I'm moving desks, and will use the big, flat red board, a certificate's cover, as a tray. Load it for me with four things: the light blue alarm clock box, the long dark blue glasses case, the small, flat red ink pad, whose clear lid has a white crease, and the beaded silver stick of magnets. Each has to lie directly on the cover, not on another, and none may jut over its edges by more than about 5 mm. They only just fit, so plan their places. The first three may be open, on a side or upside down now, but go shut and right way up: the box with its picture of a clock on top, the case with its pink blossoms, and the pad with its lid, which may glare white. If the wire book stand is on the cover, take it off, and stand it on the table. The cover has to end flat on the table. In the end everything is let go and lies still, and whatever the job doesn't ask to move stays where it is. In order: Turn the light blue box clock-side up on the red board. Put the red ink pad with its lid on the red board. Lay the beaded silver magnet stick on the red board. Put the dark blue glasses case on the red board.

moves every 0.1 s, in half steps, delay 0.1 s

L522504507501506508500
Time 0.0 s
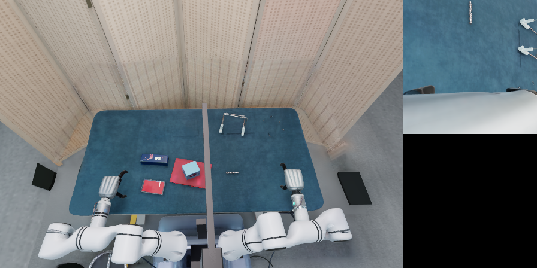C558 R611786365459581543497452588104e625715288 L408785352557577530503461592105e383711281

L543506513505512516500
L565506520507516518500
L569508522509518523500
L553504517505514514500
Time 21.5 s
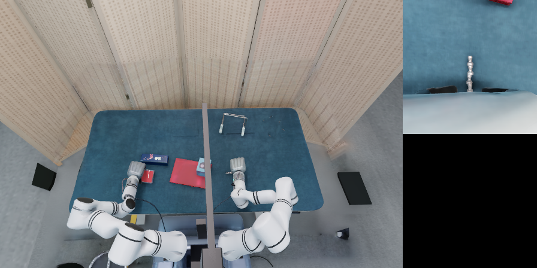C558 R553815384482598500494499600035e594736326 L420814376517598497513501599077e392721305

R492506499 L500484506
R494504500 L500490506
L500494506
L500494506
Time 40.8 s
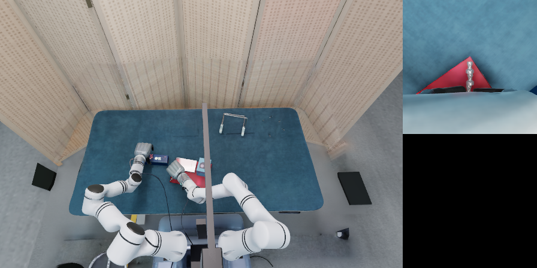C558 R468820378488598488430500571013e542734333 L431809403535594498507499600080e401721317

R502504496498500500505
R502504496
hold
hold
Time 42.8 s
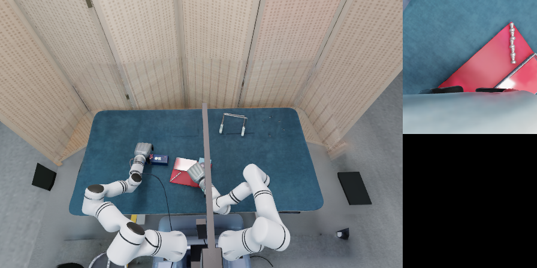C558 R497805369480598495439491579017e564728340 L431809403535594498507499600080e401721317

R514494501
R514494501502502502500
R514492499
R512494499
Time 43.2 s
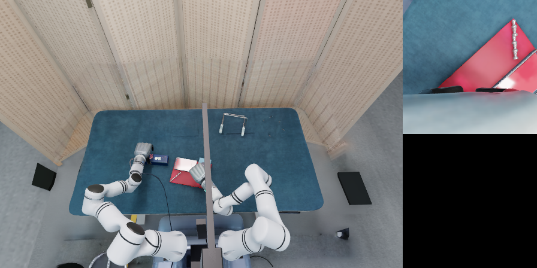C558 R500804369479598496440490579017e566728340 L431809403535594498507499600080e401721317

R506496502
R502498504
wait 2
L496508502496502506500
L492514501491504511500
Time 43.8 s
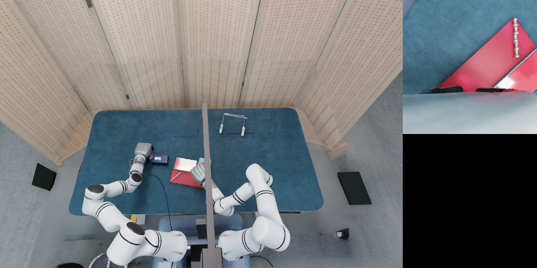C558 R500804369479598496440490579017e567728340 L430809403534594498507500600080e401721318

L496524502491504509500
L498534502492502507500
L502538498496502504500
L508534499
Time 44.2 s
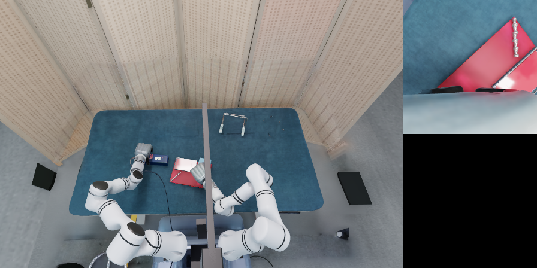C558 R500804369479598496440490579017e567728340 L428814404528596492509506599080e404722321

L504520496498500500460
L504506498498500500460
L504500500500500500460
L502500500500500500460
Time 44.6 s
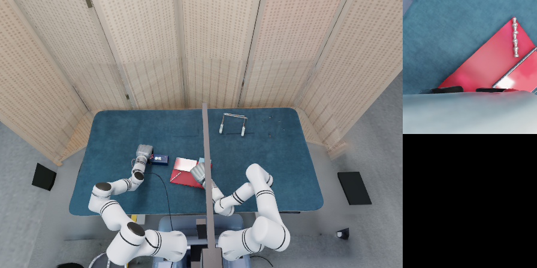C558 R500804369479598496440490579017e567728340 L429818403528596491509506599049e406724321

L502500500500500500460
L504500500500502500460
L504482500
L502466500
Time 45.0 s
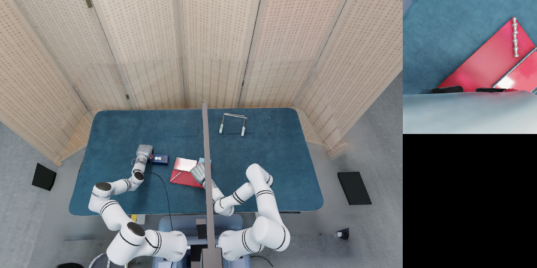C558 R500804369479598496440490579017e567728340 L429817403528596491509507599049e405724321

L496454504
L494456504
L496474504
L498490502
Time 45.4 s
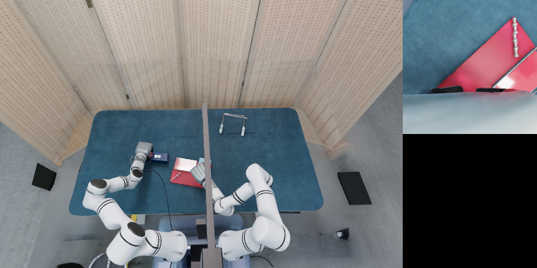C558 R500804369479598496440490579017e567728340 L429810403528596491509507599049e403717322

hold
hold
hold
hold
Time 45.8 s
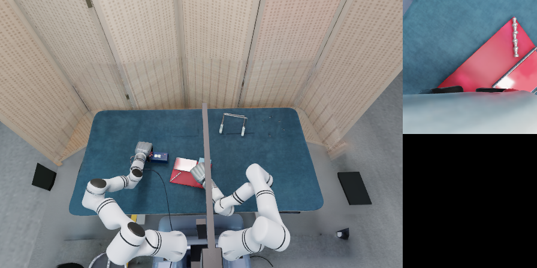C558 R500804369479598496440490579017e567728340 L429809403528596491509507599049e403716322

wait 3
R526496500502504502500 L517494479
R552490499504508504500 L537488460
R568488498506510504500 L545486451500502500490
R570486498506510504500 L539484450
R566490500504510504500 L537484452
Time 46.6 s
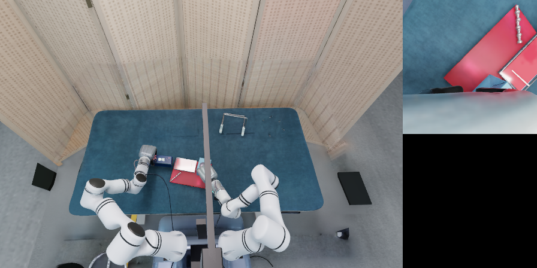C558 R510802369476597501444485582017e574728339 L437806395527596491511506599049e402715322

R566488500504510504500 L539486454500502500490
R570488500506510504500 L545488455
R568488500506510504500 L547488457
R568488500504508504500 L555492459500502498490
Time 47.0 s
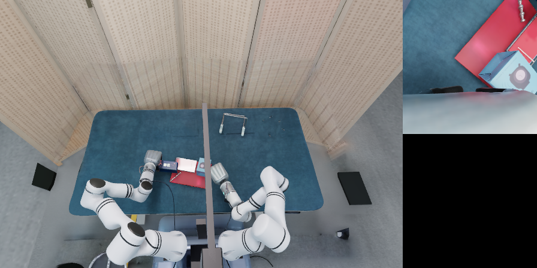C558 R525799369472596507452480585017e585728336 L448803384527596491512506599049e404716322

R568486498504508506500 L557496462500504500490
R568486500506510504500 L559498462
R568488500506510504500 L560500466500504498490
R570488500506510504500 L564500466
